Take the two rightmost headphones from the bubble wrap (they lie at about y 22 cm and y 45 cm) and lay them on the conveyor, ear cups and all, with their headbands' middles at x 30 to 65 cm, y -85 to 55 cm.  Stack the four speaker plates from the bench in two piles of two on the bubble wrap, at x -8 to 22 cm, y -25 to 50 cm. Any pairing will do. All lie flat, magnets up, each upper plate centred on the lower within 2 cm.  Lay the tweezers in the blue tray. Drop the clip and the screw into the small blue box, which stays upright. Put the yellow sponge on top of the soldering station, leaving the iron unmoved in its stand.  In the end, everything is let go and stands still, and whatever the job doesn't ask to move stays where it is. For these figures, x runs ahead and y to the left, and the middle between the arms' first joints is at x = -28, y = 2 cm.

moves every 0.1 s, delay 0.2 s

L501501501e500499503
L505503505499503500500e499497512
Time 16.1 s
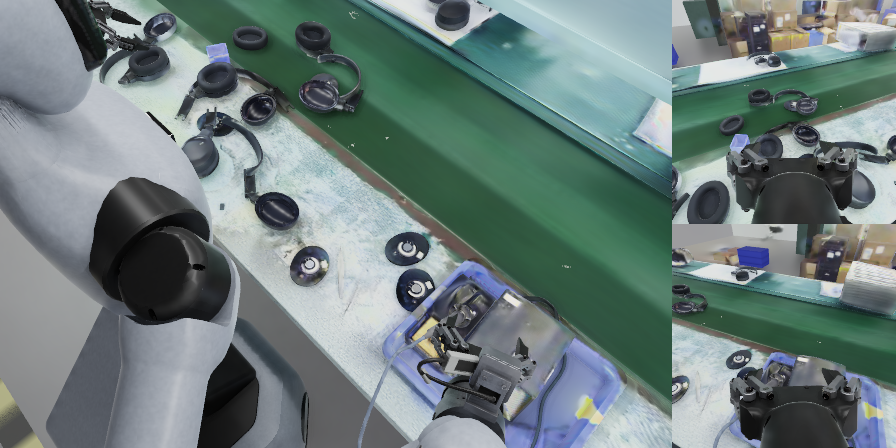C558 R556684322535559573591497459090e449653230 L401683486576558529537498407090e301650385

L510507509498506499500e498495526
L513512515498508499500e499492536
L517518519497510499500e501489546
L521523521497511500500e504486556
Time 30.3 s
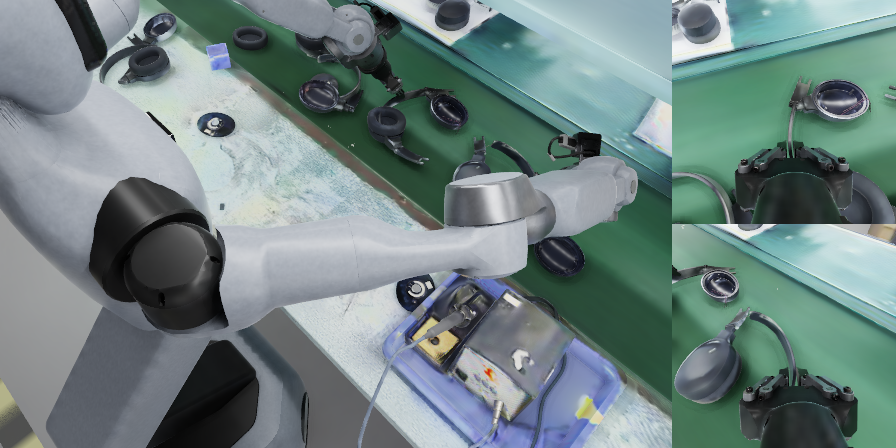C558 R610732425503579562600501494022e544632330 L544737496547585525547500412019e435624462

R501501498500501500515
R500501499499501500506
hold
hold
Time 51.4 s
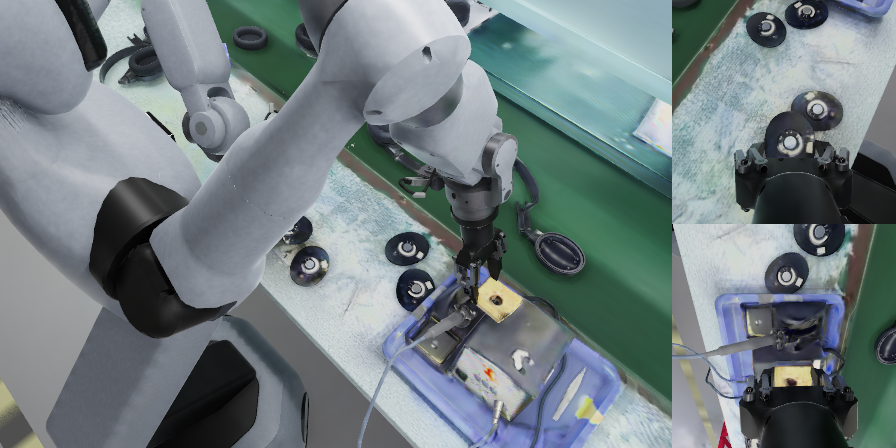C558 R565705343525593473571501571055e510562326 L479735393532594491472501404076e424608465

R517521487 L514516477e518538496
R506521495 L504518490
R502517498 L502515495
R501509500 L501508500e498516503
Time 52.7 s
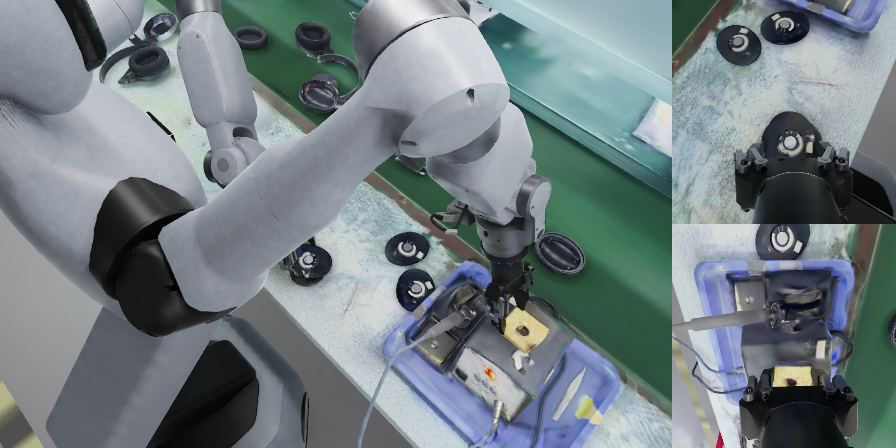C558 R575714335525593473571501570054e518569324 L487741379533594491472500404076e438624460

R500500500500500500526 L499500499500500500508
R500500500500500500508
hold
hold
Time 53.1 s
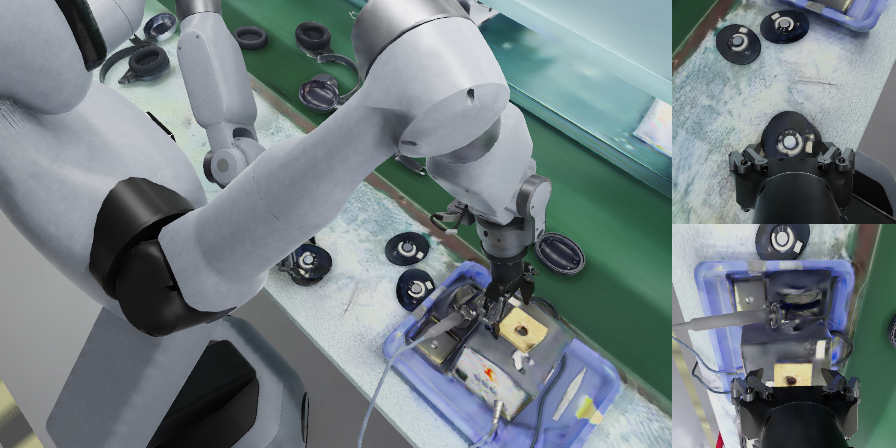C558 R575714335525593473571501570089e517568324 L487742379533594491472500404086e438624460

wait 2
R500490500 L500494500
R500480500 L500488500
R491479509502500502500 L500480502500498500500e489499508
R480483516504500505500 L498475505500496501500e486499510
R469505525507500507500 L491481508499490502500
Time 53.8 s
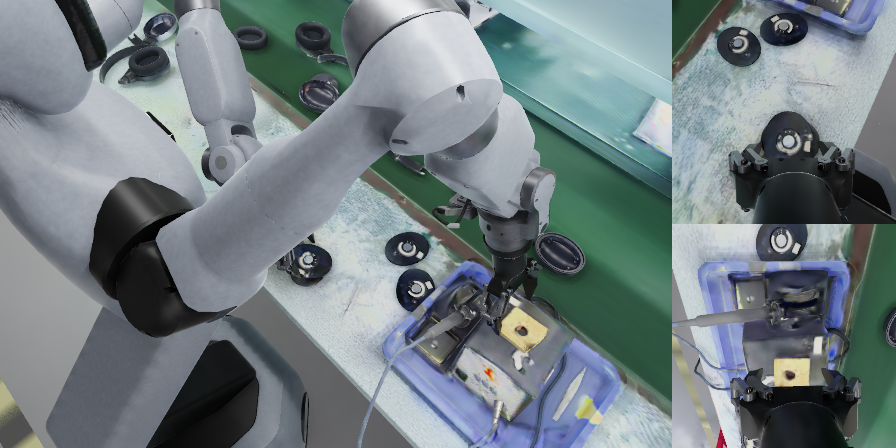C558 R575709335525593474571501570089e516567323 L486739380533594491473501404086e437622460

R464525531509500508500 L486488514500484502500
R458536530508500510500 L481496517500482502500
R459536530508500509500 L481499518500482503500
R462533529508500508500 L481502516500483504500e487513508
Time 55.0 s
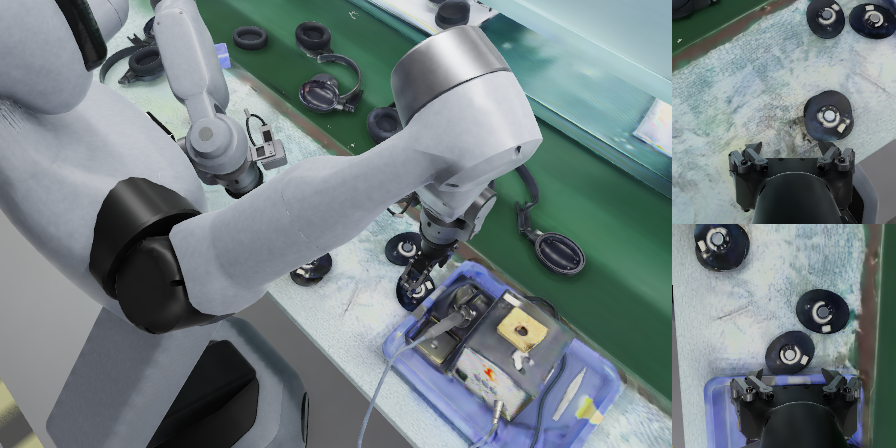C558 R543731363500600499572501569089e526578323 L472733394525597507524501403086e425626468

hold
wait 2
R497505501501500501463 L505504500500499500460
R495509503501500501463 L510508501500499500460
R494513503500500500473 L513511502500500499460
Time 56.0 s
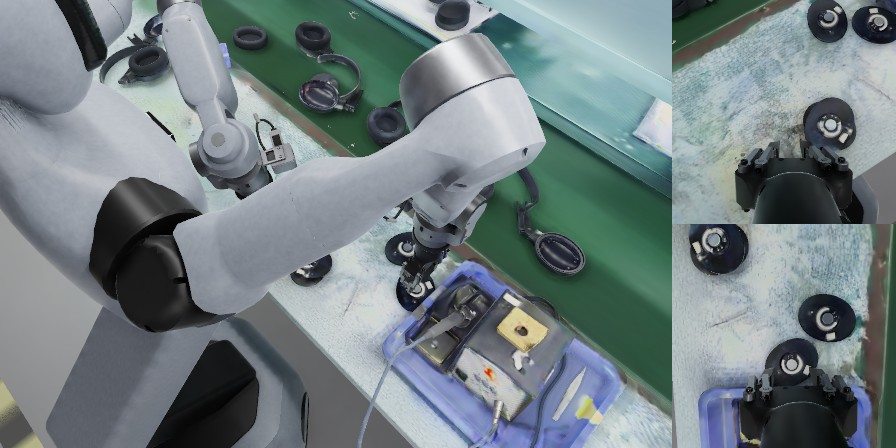C558 R540737365499600500572501569053e529582325 L477737394525597506524500403025e427629467

R500510500 L501517502
R501507500 L500514501
R501505500 L500511501
R501502501 L500506501e505498497
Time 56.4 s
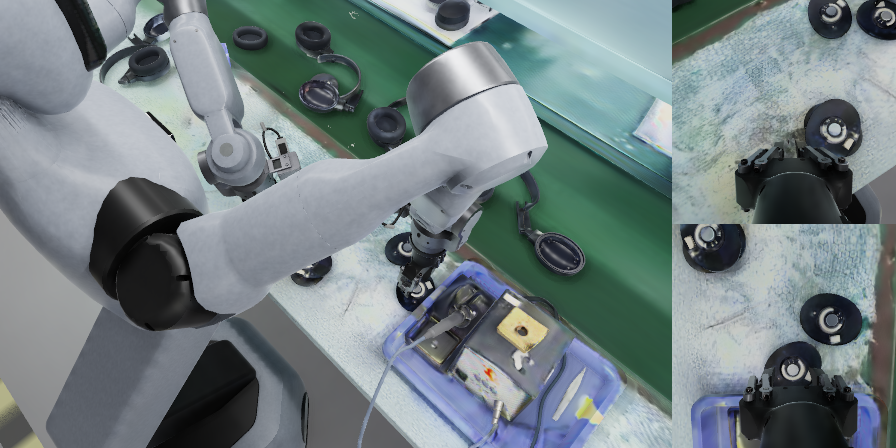C558 R540742365499600500572501569053e531585327 L478743395525597506524500403017e429632466

L501503501e505496498
L499503502
L499503502
L499503502
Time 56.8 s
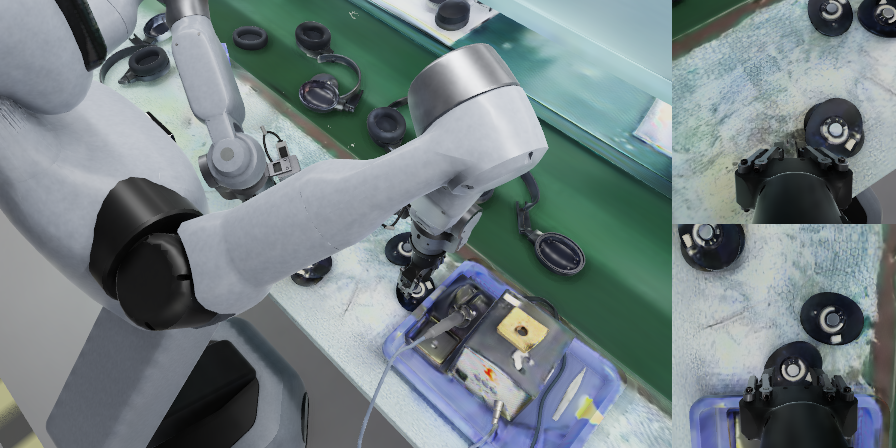C558 R540743365499600500572501569053e531586328 L479744394526596506524499403017e430632465

L499503502
L499503502
L499503502
L499503502
L499503502
L499503502
L499503502
L499503502
R500500500500500500460 L499503502501500501483
R500500500500500500460 L499503502501500501483
R500500500500500500460 L499502501500500501491
R500500499500500500467
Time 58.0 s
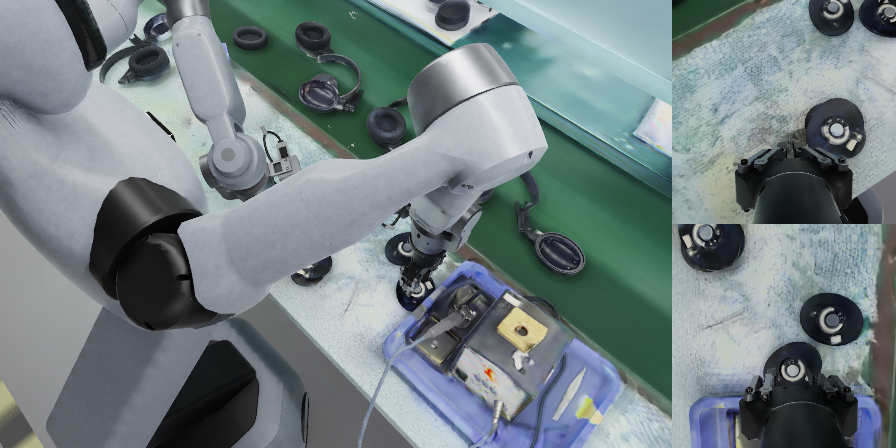C558 R540742365499600500572501569039e531586328 L479745395525597506524500403005e430632465

R500500499500500500467
R500500499500500500467
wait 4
R497495502 L499490502
R495490504 L499478502
R493486507500500500468 L497466514
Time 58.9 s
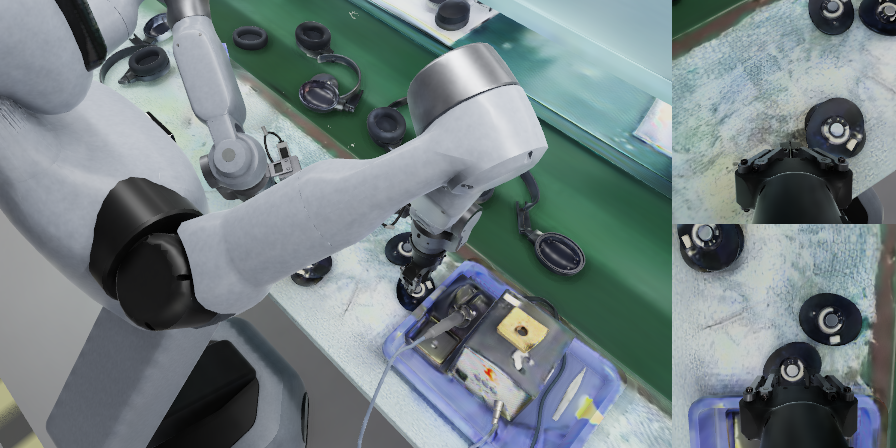C558 R540742365499600500572501569034e531585328 L478744395524597506524500403002e429631466

R492485509500500500481 L492461526
R495481512 L485468544
R498478515 L480477553
R501483526 L476484560
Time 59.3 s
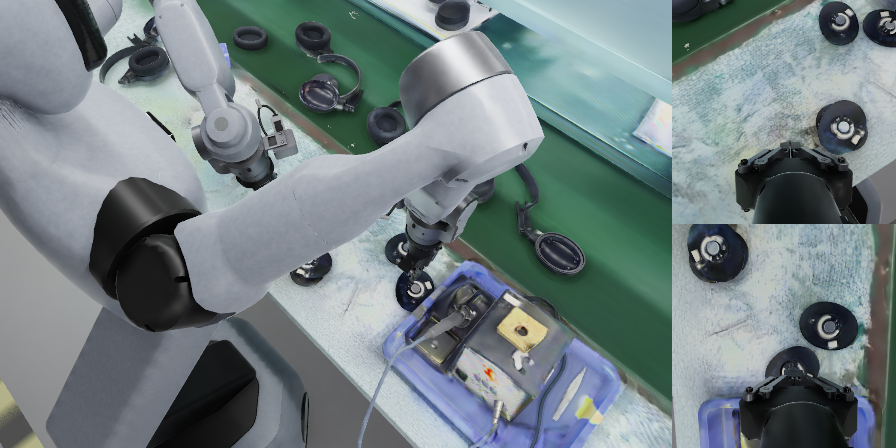C558 R538737367499600499572501569000e529582328 L475733403524597506524500403002e418623470

R502491534 L477486559
R502496538 L477490561
R501498537 L477492561
R501504532 L477495563e437490489
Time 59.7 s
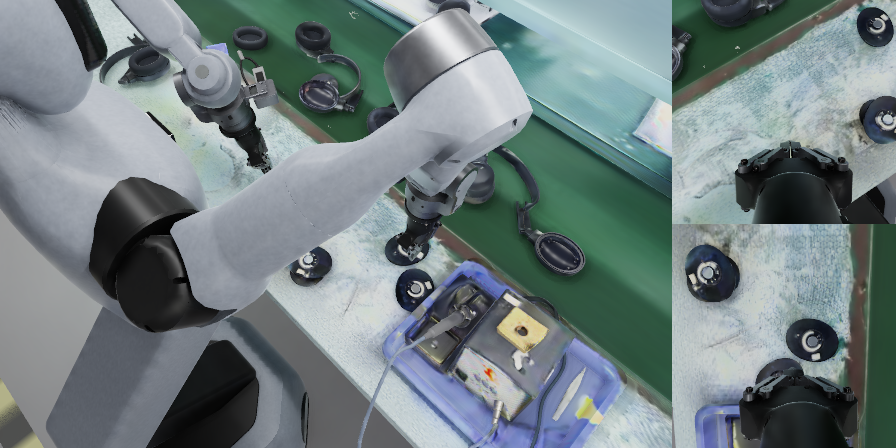C558 R538732377499600499572501569000e526580332 L466726426524597505523500403002e387615475

R501509527 L478496564e446489485
R500513514 L477497566
R500515506 L477498566
R499513502 L476498568
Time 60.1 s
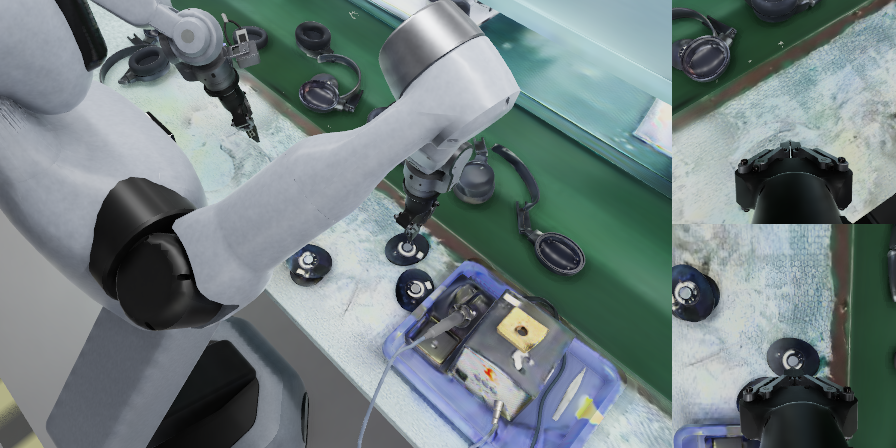C558 R538734388499600500572501569000e527584340 L457725450525597505522499403002e362612472

R499509502 L475498569502498500499
R499504503e505506497 L475498568
R499501503e505505495 L475498568e496485492
R499499503 L475498568e503485495
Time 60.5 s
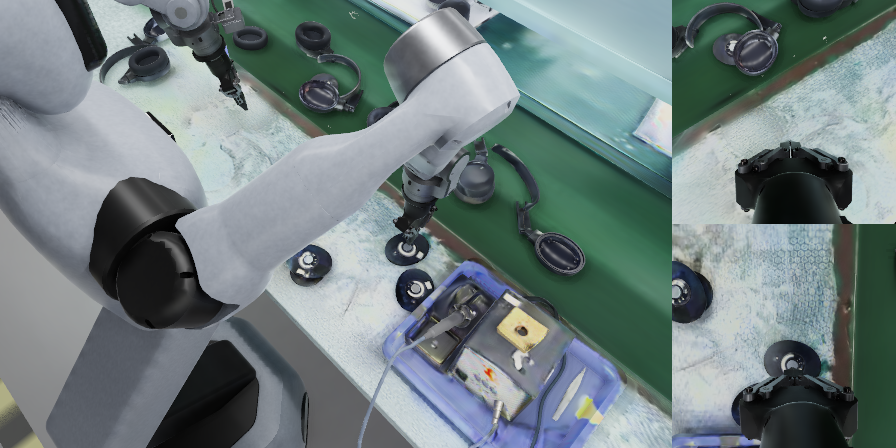C558 R538739388499600499572501569000e528587342 L448724475525597504522499403002e354602466

R500499502 L475497569503498501499
L475497569
L476497568e522487503
L475500566e531487506
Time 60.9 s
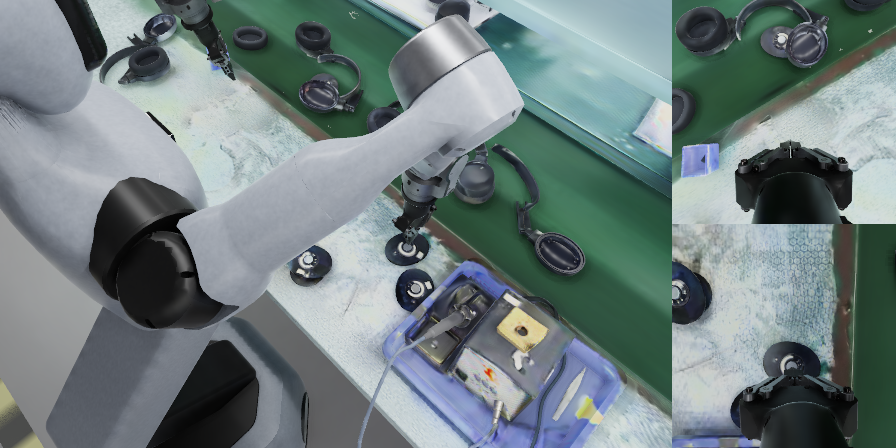C558 R538739389499600499572501569000e529588341 L439724500525597505523499403002e355598465

L472502566
L476511556
L481517547
L488517531e522513511
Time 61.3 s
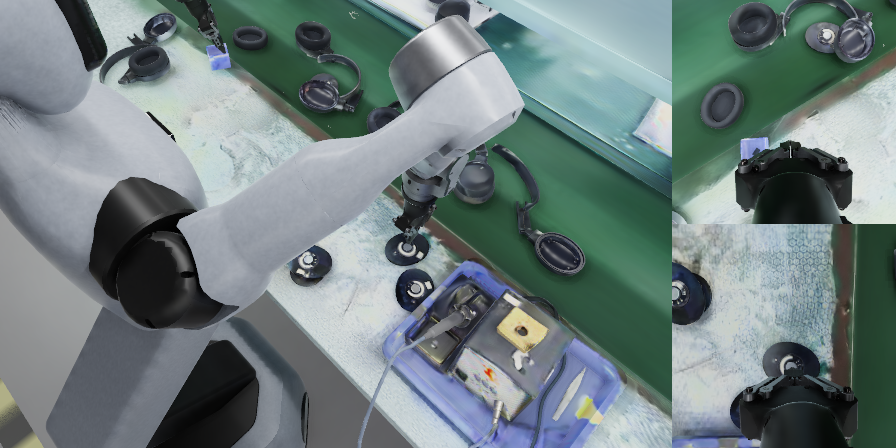C558 R538739389499600500572501569000e529588341 L430725525525597506524499403002e364596467

L491516524e519511508
L495509512
L498503505
L502498502
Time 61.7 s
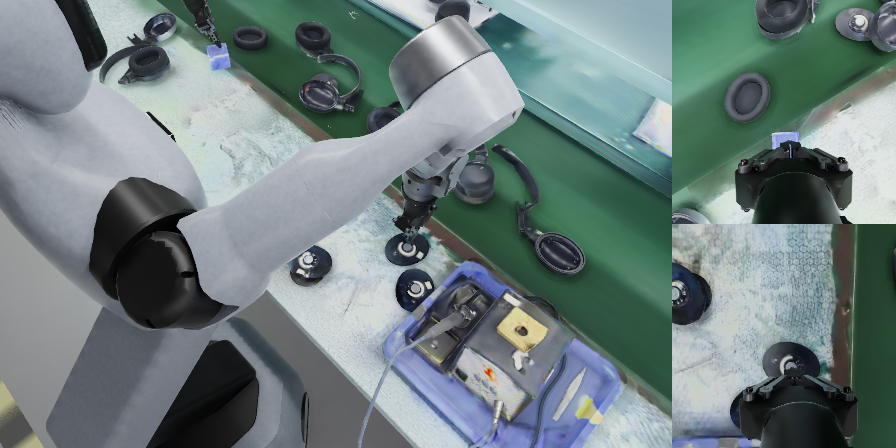C558 R538739389499600500572501569000e529588341 L425732536525597506524500403002e370601471

L502498502
L502498501
L502498501
L502499501
L502499501
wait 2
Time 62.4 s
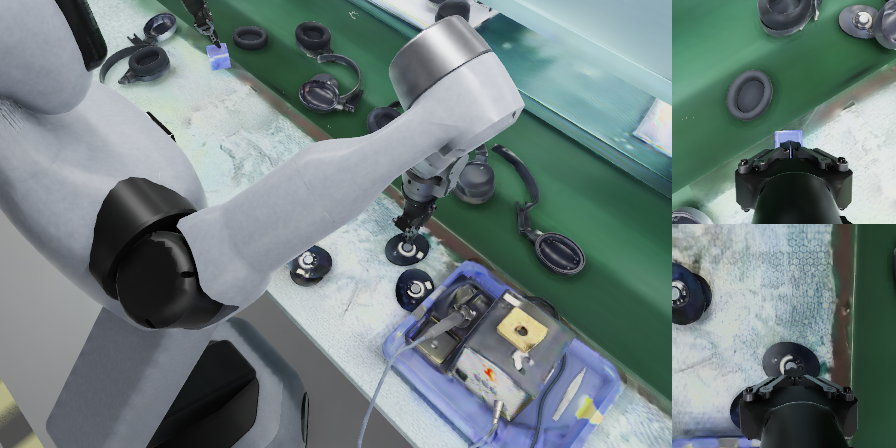C558 R538739389499600500572501569000e529588341 L425732536525597507525501403002e371601471

hold
R500495491500500500540 L500500500500500500529
R501489483500500500540 L500500500500500500529
R503489471500500500540 L500495500500500500522
R503493464500500500521 L500490500500500500506
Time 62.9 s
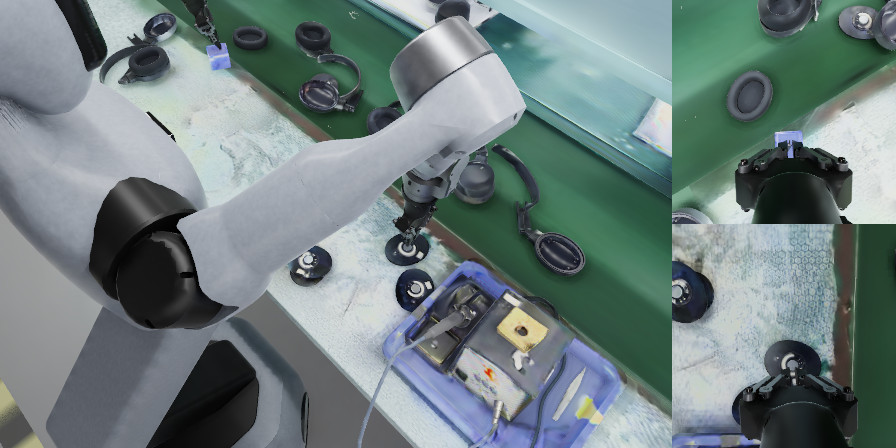C558 R538737387499600500572501569018e529587338 L425732537525597507525501403016e371601471

R502498460500500500508 L499483500
R502500460 L498480498
R501507467 L499475499
R501513475 L500473498e501482492
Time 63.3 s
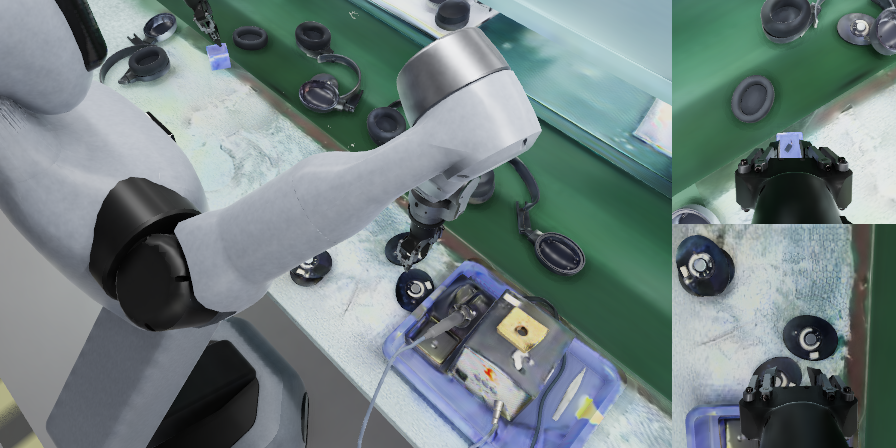C558 R540735373499600500572501570048e529583329 L426726537525597507525501403030e370599470

R499517487 L500476499e504482493
R498519494 L499480498
R499514499 L497487498
R500509501 L498491498
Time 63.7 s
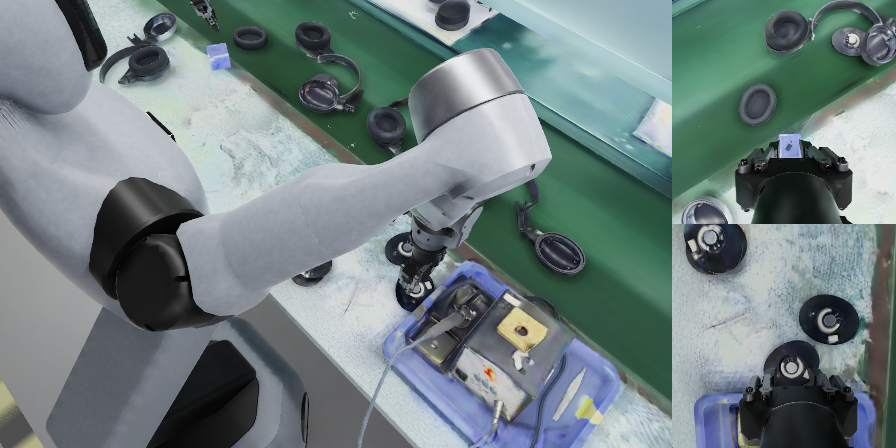C558 R540740365499600500572501569048e531585324 L426716537525597507525501403030e370592467

R501504502 L498497498
R501504501 L498500498e505497499
R501504501 L498501497e505497500
R501503501 L498501497
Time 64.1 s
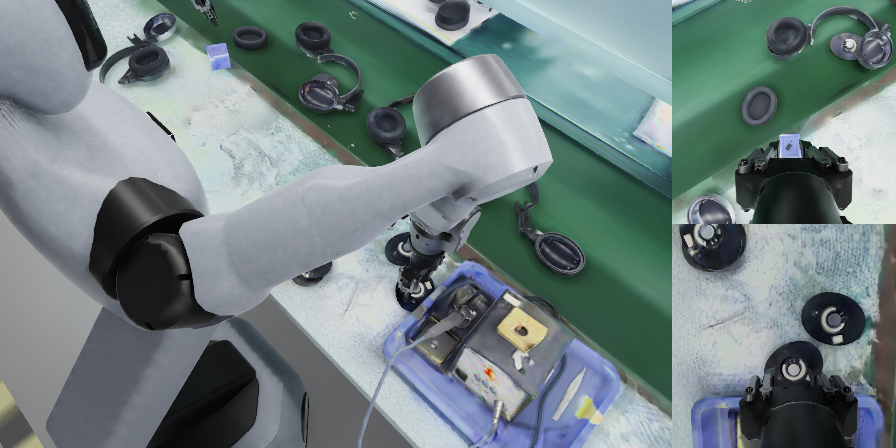C558 R540743364499600499572501569048e532587325 L426713537525596507525501403030e369590466

R501503501 L499502498
R501503501 L499502498
R501503501 L499501498
R501503501
R501504501
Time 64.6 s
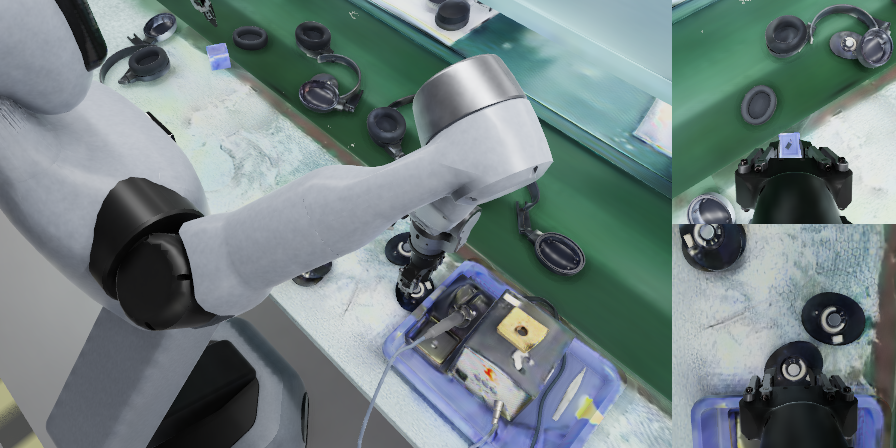C558 R540743364499600499572501569048e532587325 L426713537525597507525501403030e370589466

R501503501
R501503501
R501503501
R501503501
R501503501500500500460
R501503501500500500460
R500500501500500500461
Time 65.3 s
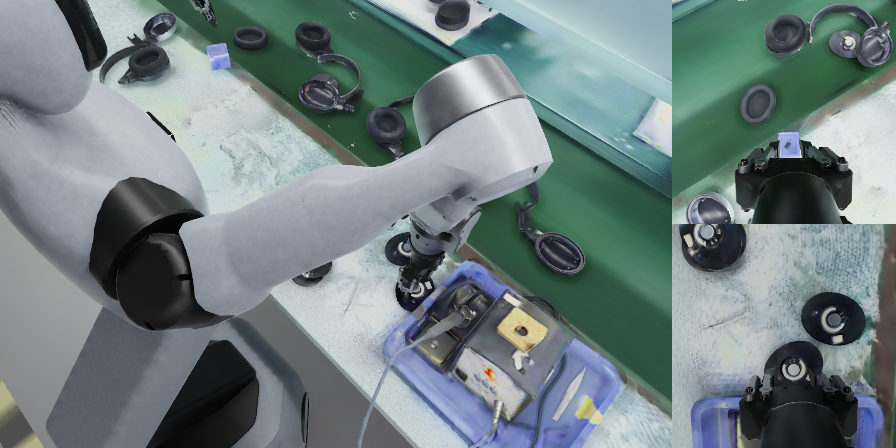C558 R540742365499600499572501569044e532587325 L425713537525597507525501403030e370589465

R499500500500500500467
R499500499500500500467
R499500500500500500467
hold
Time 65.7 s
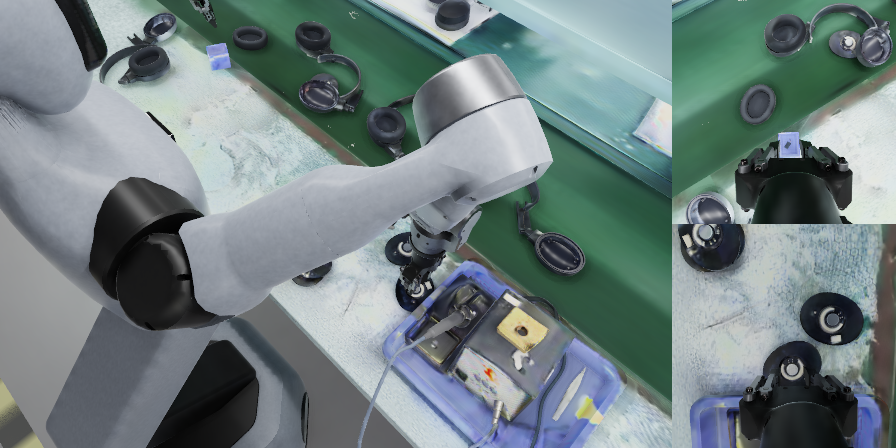C558 R540742365499600499572501569035e532587325 L425713537525597507525501403030e370589465

hold
R493500500
R487500501
R481501502
R477501502
R475502502
R475502500500499502470
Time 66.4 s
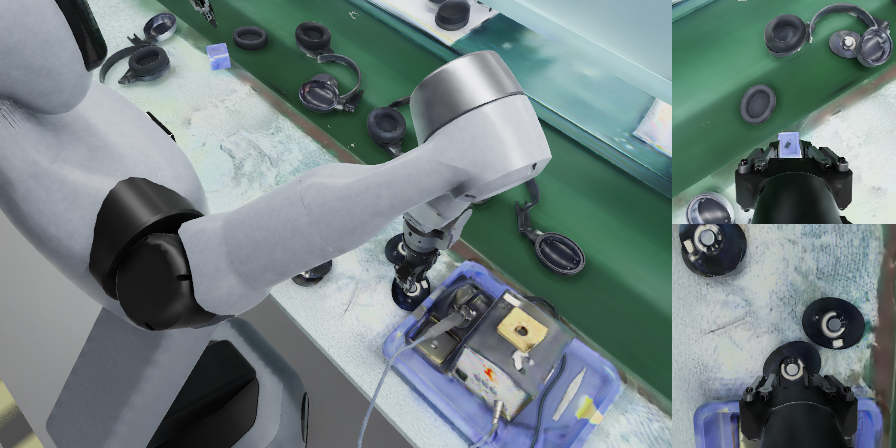C558 R537742366501600500573499569032e532586326 L425713537525597507525501403030e370589465

R500500500500500500480
R500500500
R507499502
R497500501
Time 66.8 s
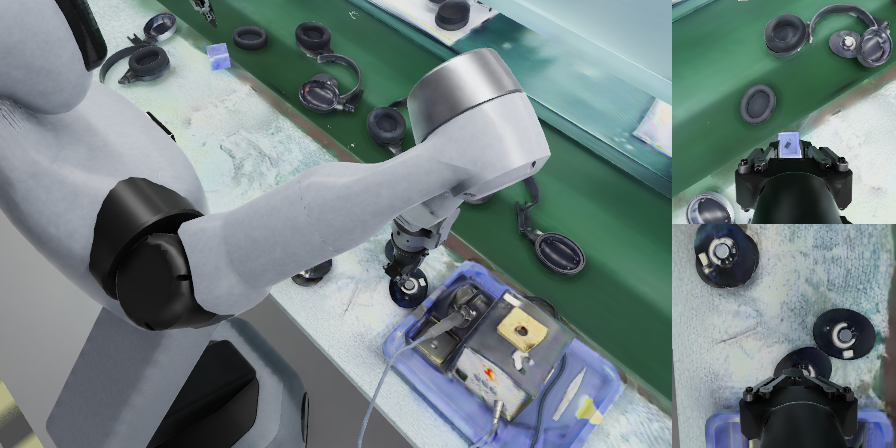C558 R534742366500600499572500569000e531586326 L425713537525597507525501403030e370589465

hold
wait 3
R501493500500503499540
R501485500500506499540
R503487501499515499540
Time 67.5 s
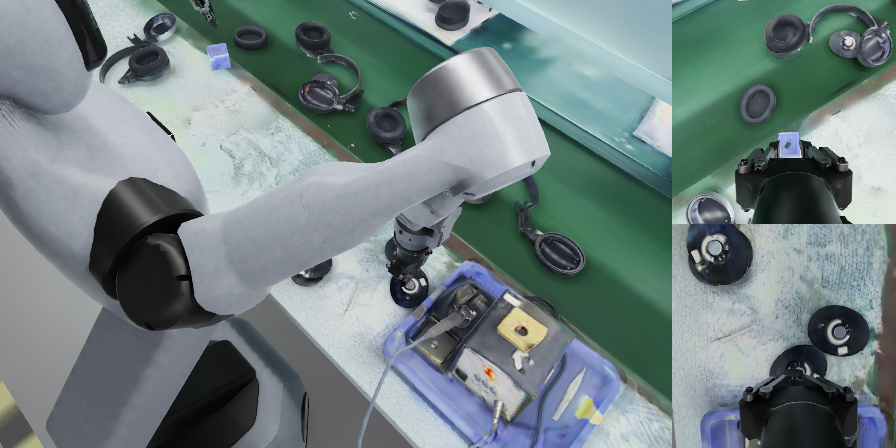C558 R534741366501600499573499568004e531585326 L425713537525597507525501403030e370589465

R504493500497522499540
R506497501497525498540e495496513
R507497501497526498538e492494519
R509497498496522498523
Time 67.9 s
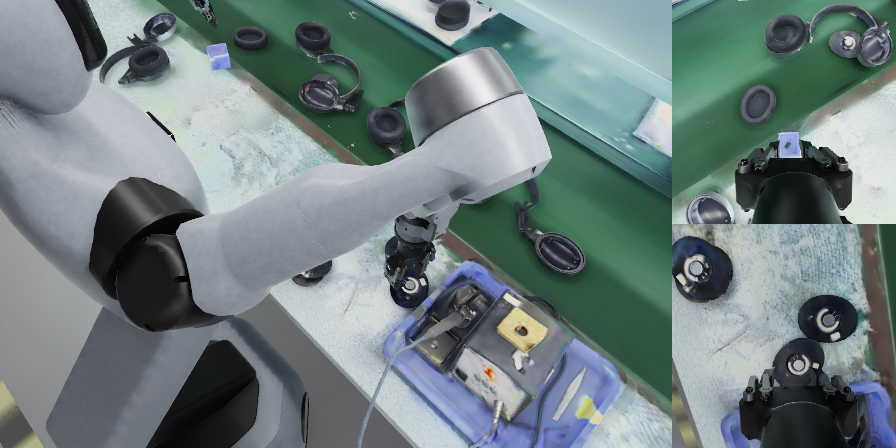C558 R535737366502600496588500547060e530584325 L425713537525597507525501403030e370589465

R509498499497518499510
R505499501499512500500e490493519
R504499501500508500500e486490525
R505498498499503499500
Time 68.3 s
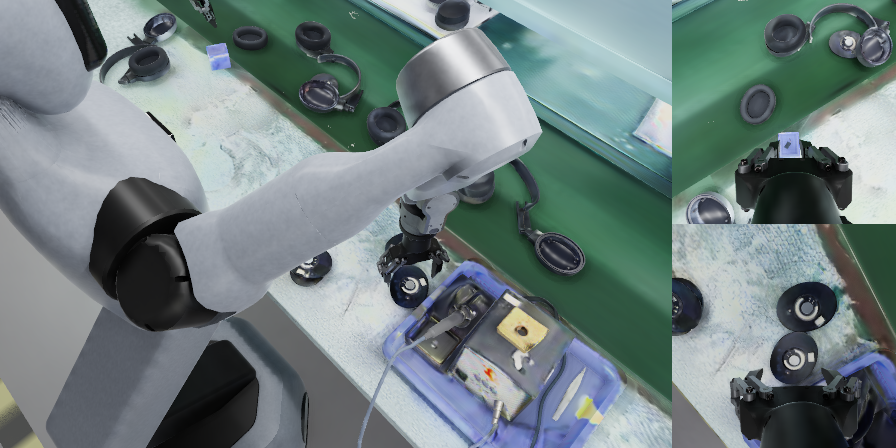C558 R536737366501600491598501518089e528583330 L425713537525597507525501403030e370589465

R504499499
hold
hold
hold
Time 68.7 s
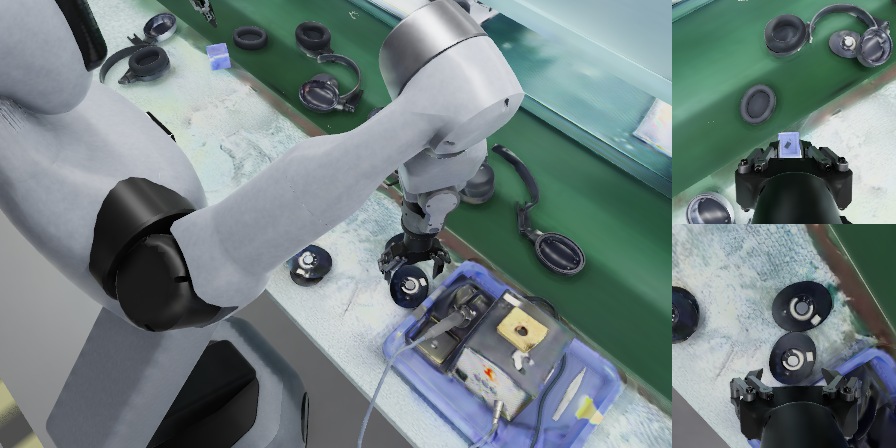C558 R537736365501599490599501514089e526581335 L425713537525597507525501403030e370589465

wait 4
R500505501500503500500
R500511503500507500500
R499514503499506500500e497507523
R499514503499504500500e495506525
R501513500
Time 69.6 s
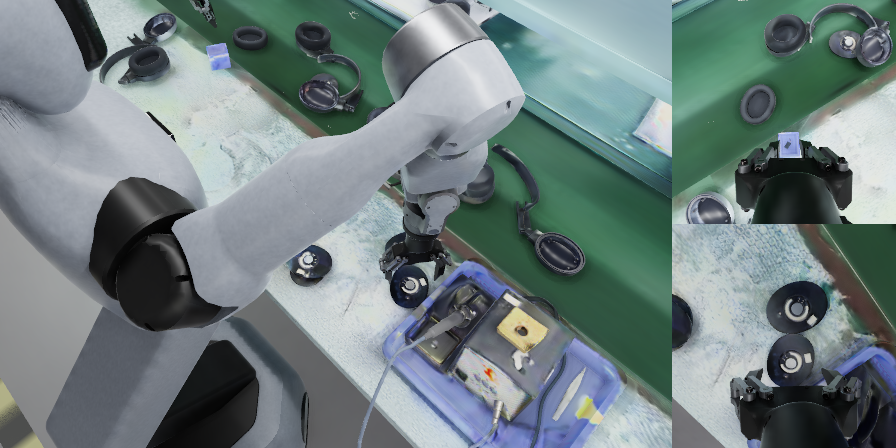C558 R538739366500600490600501508089e526582337 L425713537525597507525501403030e370589465

R501513498
R500510499
R499507500
R499504500e498501506
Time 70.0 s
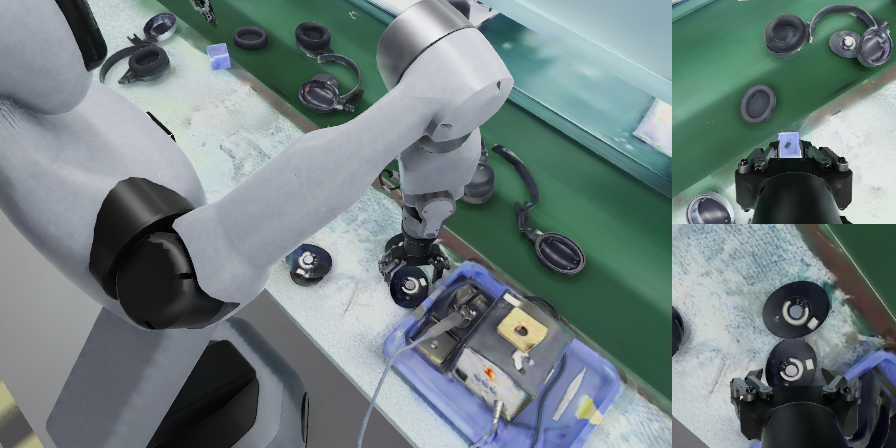C558 R538744367500599489600500505089e526585343 L425713537525597507525501403030e370589465

R499502500e498500505
hold
hold
hold
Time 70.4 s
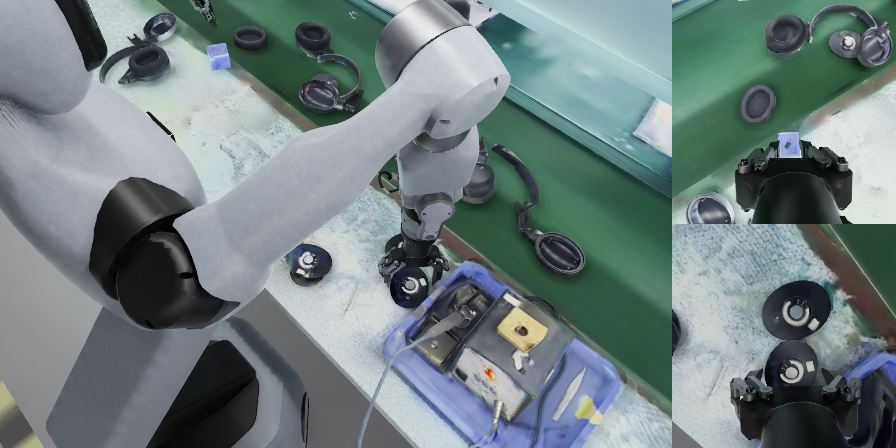C558 R538745367500599489600500506089e526586345 L425713537525597507525501403030e370589465

R499501500500501500460
R499500500500501500460
R500500500500500500460
R500500500500500500460
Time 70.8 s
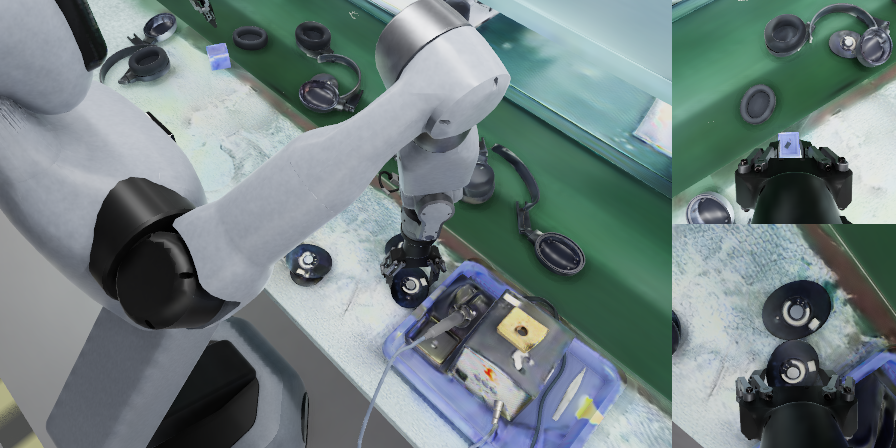C558 R538745367500599489600500505079e526586345 L425713537525597507525501403030e370589465

R500500500500500500460
R500500500500500500460
hold
hold
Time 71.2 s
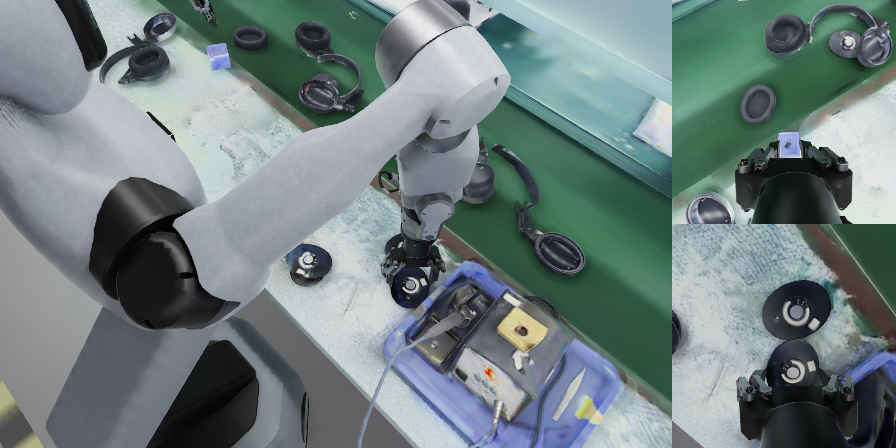C558 R538745367500599489600500505078e525585345 L425713537525597507525501403030e370589465

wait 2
R500488500
R499477501
R500473511501488500490
R500476518501477500490
R500485526500472500490
R500494529500470500490
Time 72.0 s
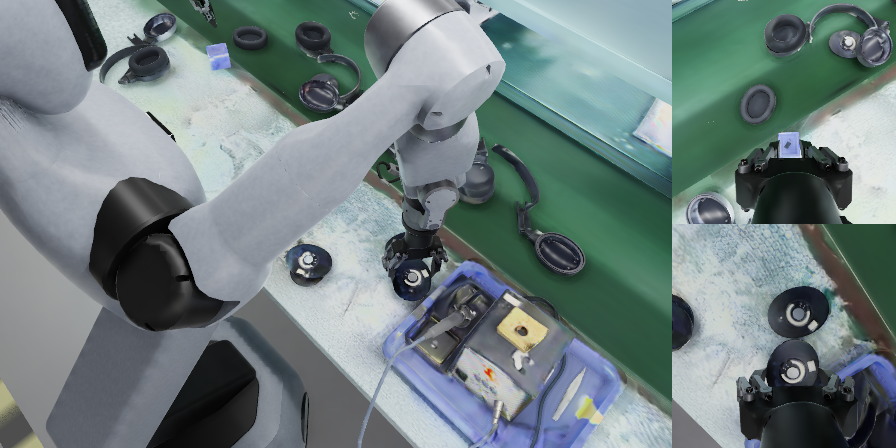C558 R538737369501599489599500517078e522580344 L425713537525597507525501403030e370589465

R501498530501469500490
R500499528500468500490e504506503
R500500526500470500490e509509498
R498501528501472501490
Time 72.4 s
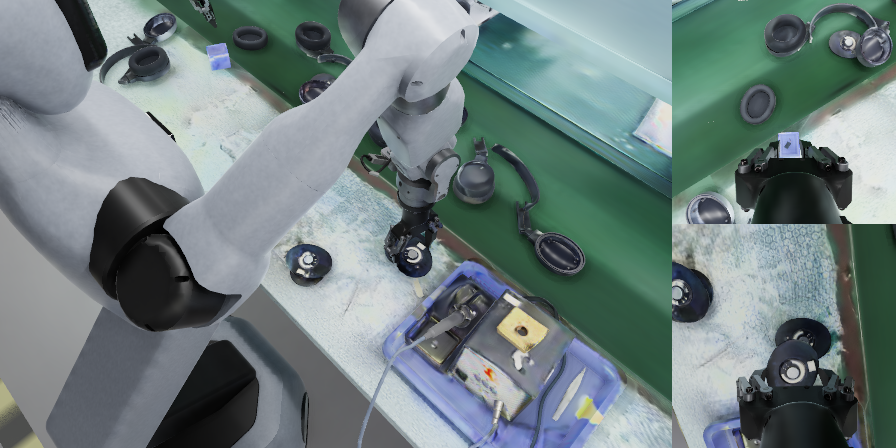C558 R539734380506599491581500559078e518579350 L425713537525597507525501403030e370589465

R499509520500479501490
R499516513500487500490e514519501
R499518505500494500490e521522492
R496516503
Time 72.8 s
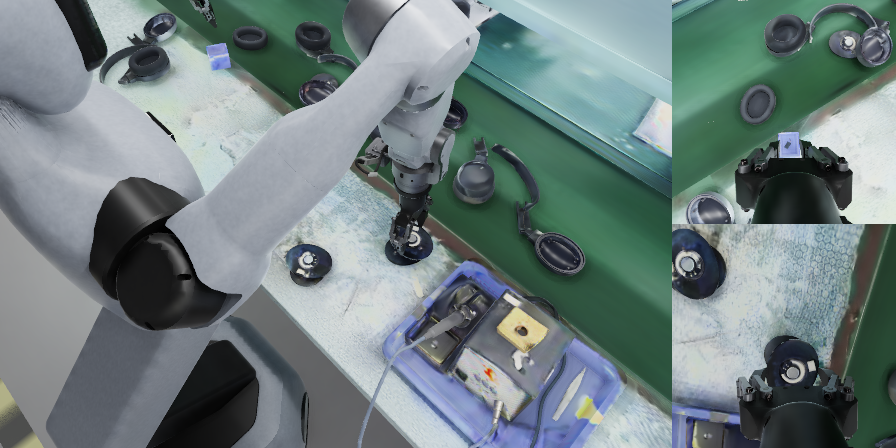C558 R539736389509599494554500584078e520582352 L425713537525597507525501403030e370589465

R498508502
R500502501e504504497
Re503502497
hold
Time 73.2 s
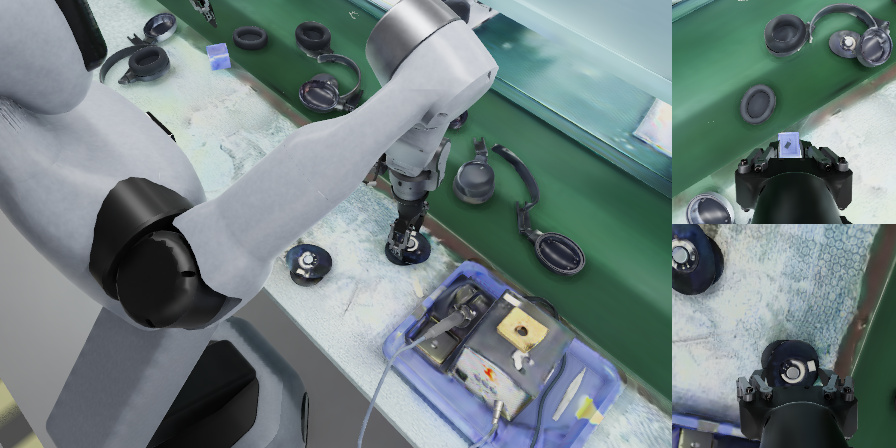C558 R539741389509599494552500586078e525588350 L425713537525597507525501403030e370589465

hold
hold
R499500501500500501514
R499500501500500501513
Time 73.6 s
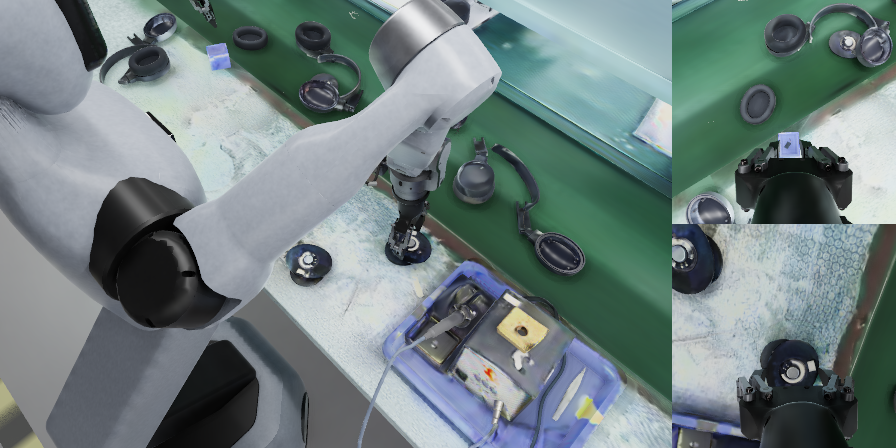C558 R539741390509599495552500586078e525588349 L425713537525597507525501403030e370589465

R500500500500500500511
hold
hold
hold
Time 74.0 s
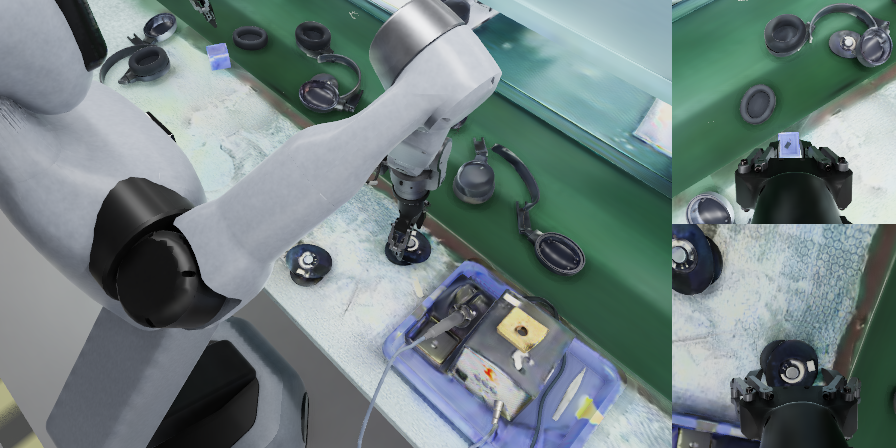C558 R539741390509599495552500586089e525588349 L425713537525597507525501403030e370589465

hold
R500491500
R500483500
R501471501
R500463501e498480475
R501461502e498481472
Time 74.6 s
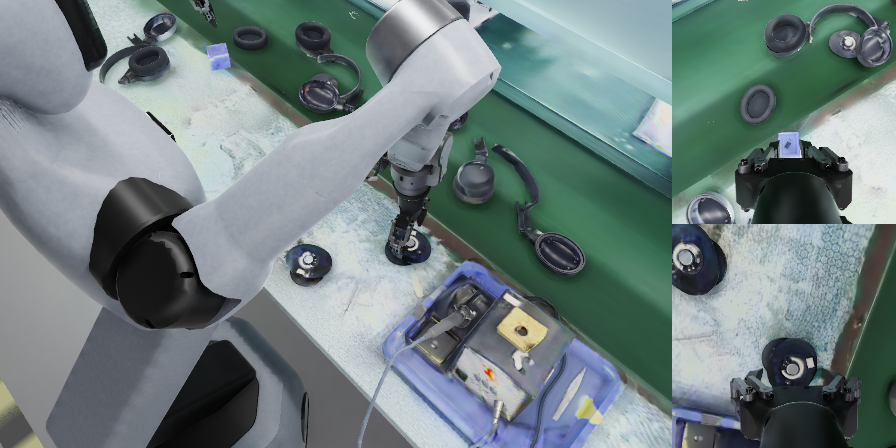C558 R539737389509599494552501586089e524585347 L425713537525597507525501403030e370589465

R500463502
R500472501
R501481501
R500492500
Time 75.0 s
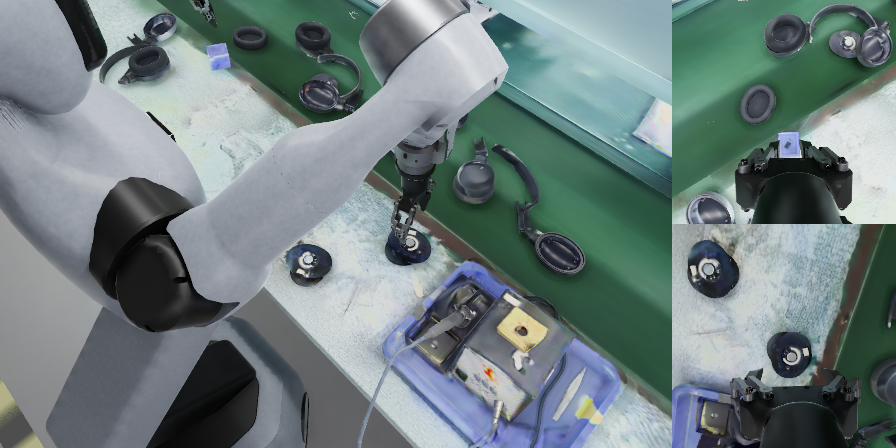C558 R539722390509599494552500585089e522578339 L425713537525597507525501403030e370589465

R500497500e503501495
Re504502496
hold
hold
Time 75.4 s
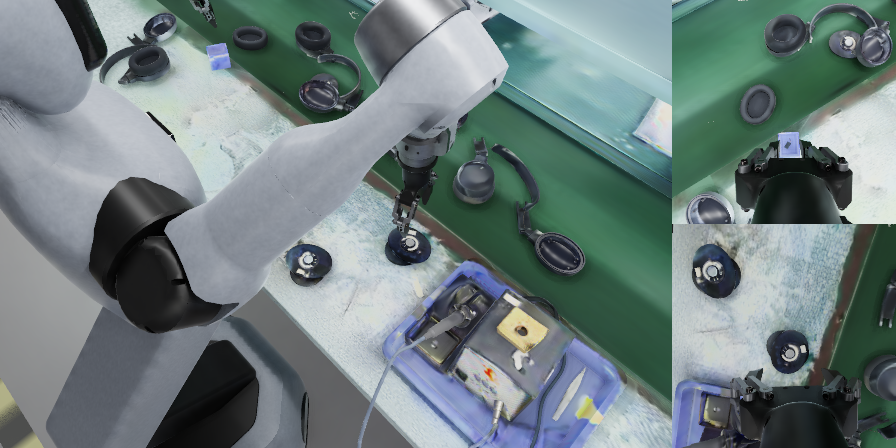C558 R539719390509599495552500586089e521575337 L425713537525597507525501403030e370589465

hold
hold
hold
hold
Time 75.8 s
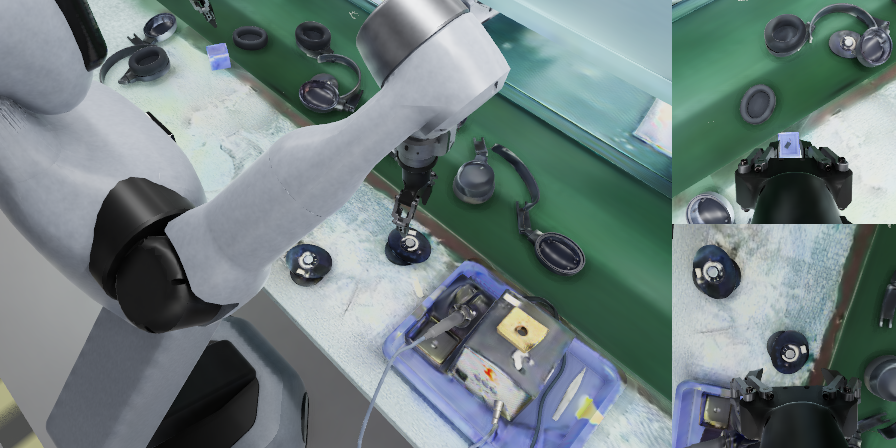C558 R539719390509599495552500586089e521576336 L425713537525597507525501403030e370589465

hold
hold
hold
hold
